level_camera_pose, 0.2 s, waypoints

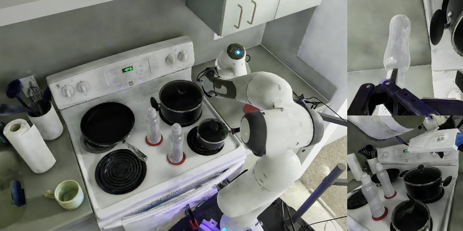R 212 918 1043, -5 82 57, -99 5 -16, 88. Camera 1147, 0 76 65, 100 0 0
R553729511495582557401505484088

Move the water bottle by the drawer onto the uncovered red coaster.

R558730511496576565400502491089
